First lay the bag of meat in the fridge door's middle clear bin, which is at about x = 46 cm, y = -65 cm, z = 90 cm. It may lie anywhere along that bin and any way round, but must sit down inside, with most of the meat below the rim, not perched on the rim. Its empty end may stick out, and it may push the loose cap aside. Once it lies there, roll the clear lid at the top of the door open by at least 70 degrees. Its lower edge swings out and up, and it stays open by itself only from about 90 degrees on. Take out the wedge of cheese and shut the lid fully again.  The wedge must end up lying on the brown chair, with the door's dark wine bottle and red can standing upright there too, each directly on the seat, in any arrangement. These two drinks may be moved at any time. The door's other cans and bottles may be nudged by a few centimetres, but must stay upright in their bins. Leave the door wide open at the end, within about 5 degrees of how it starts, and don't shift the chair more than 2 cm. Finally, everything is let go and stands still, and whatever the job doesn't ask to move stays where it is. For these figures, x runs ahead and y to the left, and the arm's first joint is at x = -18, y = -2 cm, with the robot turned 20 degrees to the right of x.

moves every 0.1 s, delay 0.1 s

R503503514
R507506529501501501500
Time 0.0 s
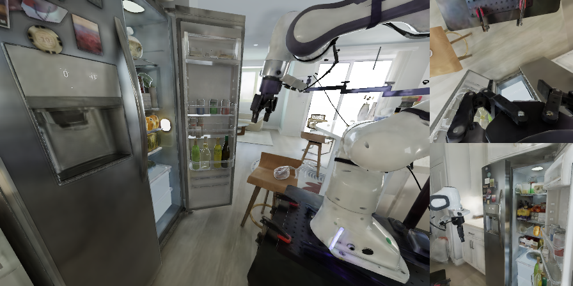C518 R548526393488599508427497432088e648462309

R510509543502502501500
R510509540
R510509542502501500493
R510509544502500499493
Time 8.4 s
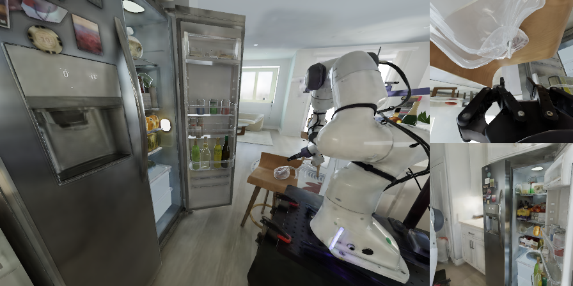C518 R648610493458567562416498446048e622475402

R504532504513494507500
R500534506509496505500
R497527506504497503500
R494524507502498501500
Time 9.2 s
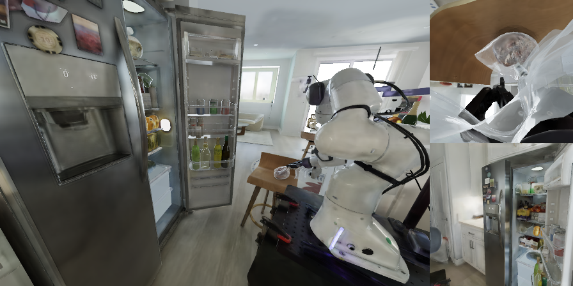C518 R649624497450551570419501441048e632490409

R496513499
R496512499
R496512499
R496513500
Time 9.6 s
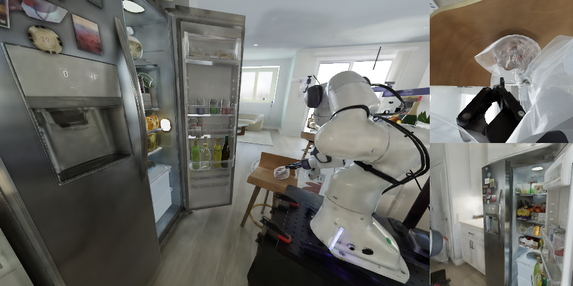C518 R648626498450551570419501441048e631492411

R496513499e488510509
R496510498e488508508
R496509497497498499500
R497507496497499499500
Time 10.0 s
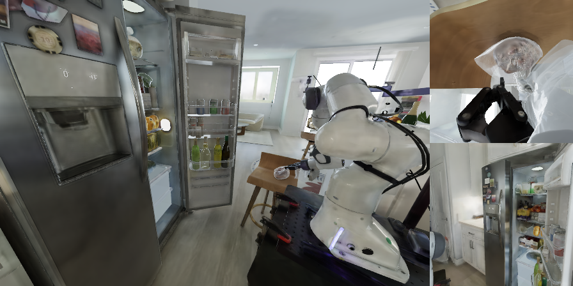C518 R648628498450551570420502441048e630494412

R497505496497499500500
R496505496
R496505496
R497505496
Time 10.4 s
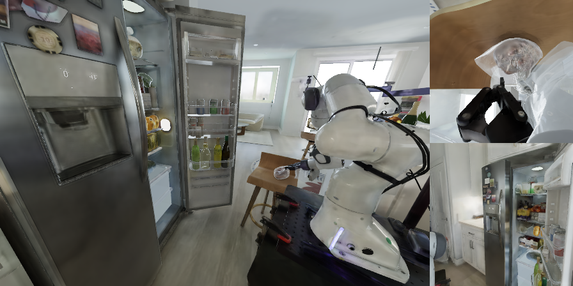C518 R648628498450552569420502440048e629495413

R497504497
R497503498
R497503498
R497503498
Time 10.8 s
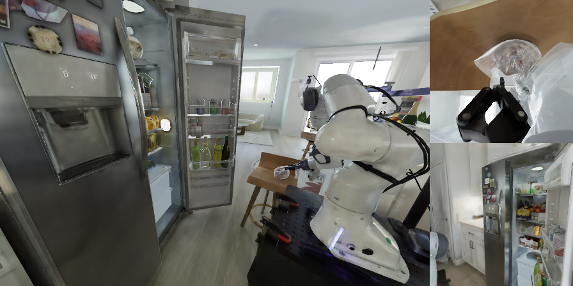C518 R648629498449553568420501440048e628495413

R498503498
R498503498
R498502498500499500460
R498502498500499500460
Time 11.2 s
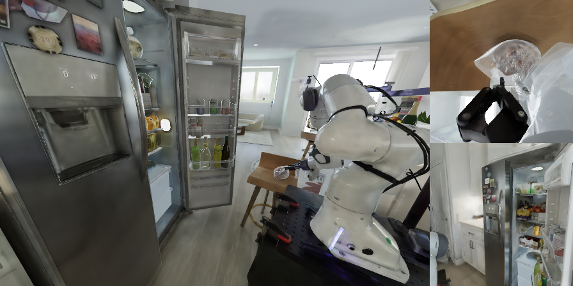C518 R648629498449553568420500440046e628495413

R498502498500499500460
R499502498500499499464
R499502498500499499474
R499502498500499499483
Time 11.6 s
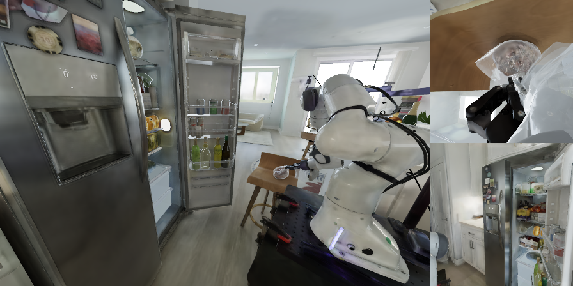C518 R647629498449552568420500440009e628495413

R500502498500500499491
R500502498500500499491
R500502498500500499491
R500502498
R500502498
R500502498
R500502498
R500502498
R501502498
R501502498
R501502498
R501502498
R501502498
R501502498
R501502498
R498479499496501497491
R496456499493503494491
R489436500489504492491
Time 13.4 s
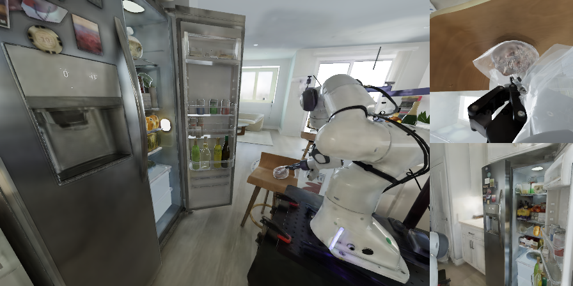C518 R647629498450555567420501440009e626492412

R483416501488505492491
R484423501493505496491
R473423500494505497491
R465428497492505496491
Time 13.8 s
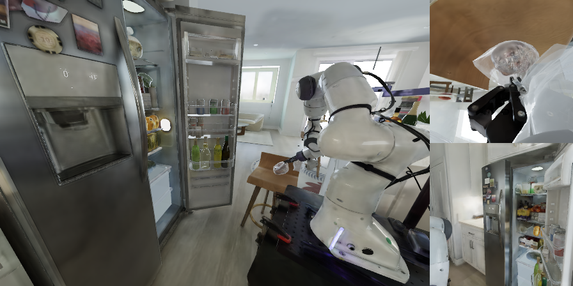C518 R641614501458567561418501442009e616480407

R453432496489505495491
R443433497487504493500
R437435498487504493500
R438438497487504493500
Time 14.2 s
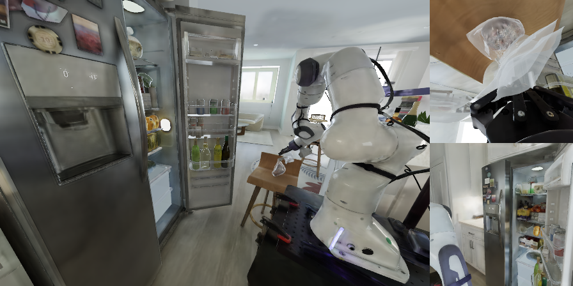C518 R626599503465577552417500444000e607469398

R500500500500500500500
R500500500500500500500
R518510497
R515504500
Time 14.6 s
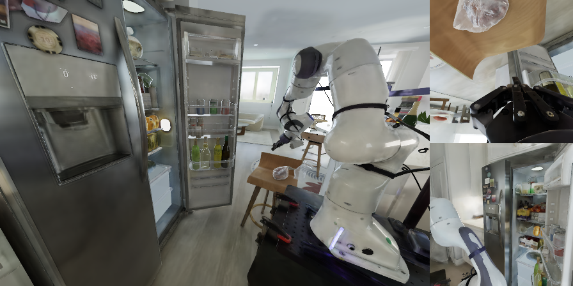C518 R618596502468582547417500444000e602465394

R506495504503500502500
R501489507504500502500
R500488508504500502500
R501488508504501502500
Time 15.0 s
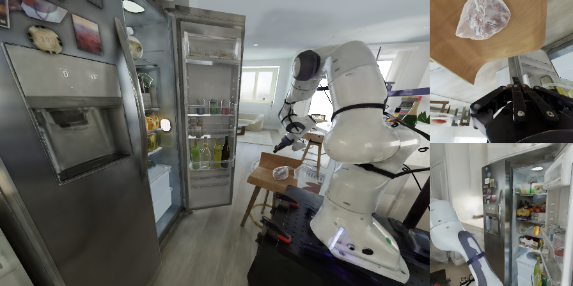C518 R619598502468582547418500443000e603466396

R502489506503501502500
R502491504
R501493501
R499494499
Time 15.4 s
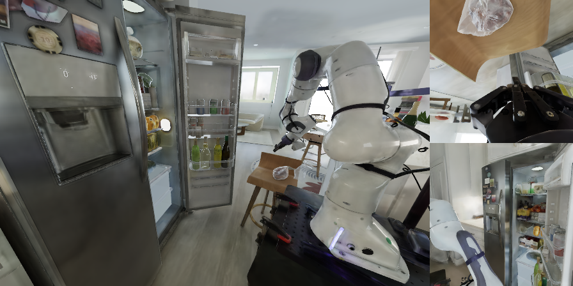C518 R620596504467580549417500444000e603466395

R498497498
R498499497
R499501496
R500502496
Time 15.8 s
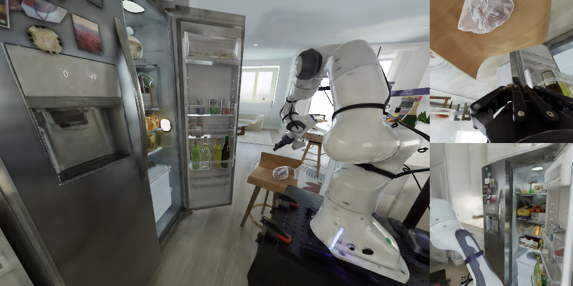C518 R620595504466580550417500444000e604466395

R500501496
R500501497
R500500498
hold
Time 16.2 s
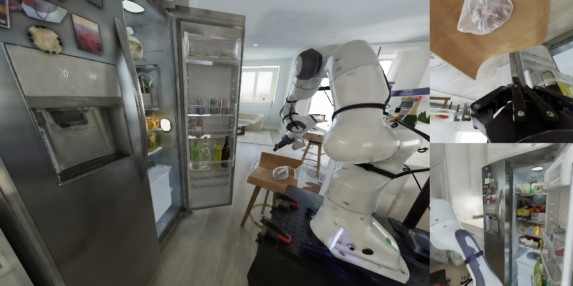C518 R620595503466580550417500444000e604466395

hold
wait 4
R514502494496503498515
R528503488492506496515
R529503488492506496512
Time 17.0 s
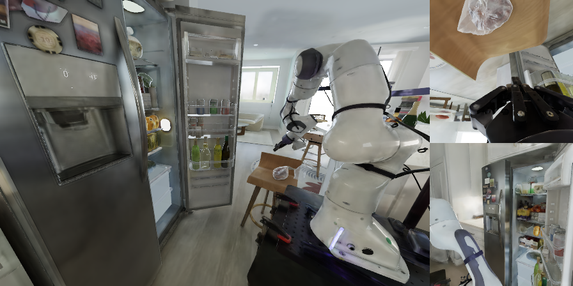C518 R622595502468581549416500445012e604465394

R532502486491508495518
R530502486490508495514
R529503486490508494514
R521502491493506495509
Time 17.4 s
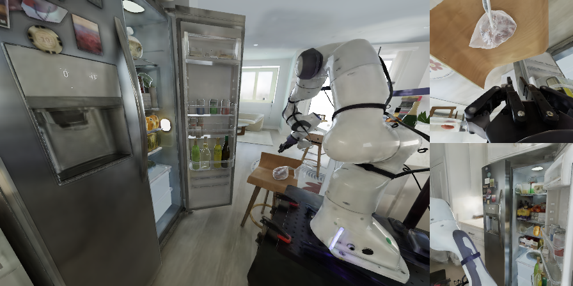C518 R632596498474586544413499451029e605465394

R518501492494506496515
R516501493494505496514
R516501493494505496512
R515501494494505496500
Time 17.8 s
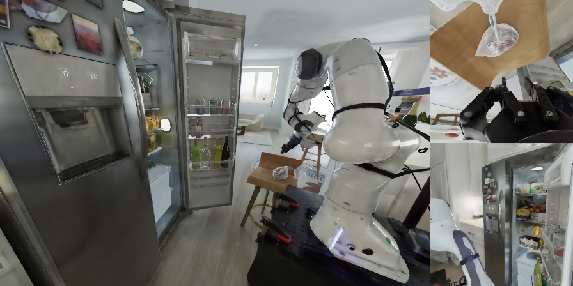C518 R637596496477589541411498454044e605465394

R513501495495505496500
R512501496495504496500
R512501496496504496500
R513502497496504497500
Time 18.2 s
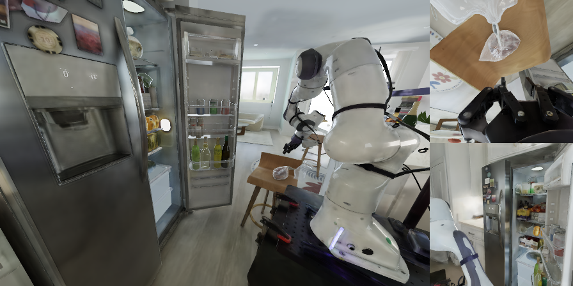C518 R639597494480590538410498457044e605464394

R511502497496504497500
R508502499497503497500
R505501500497502497500
R504501501498502497500
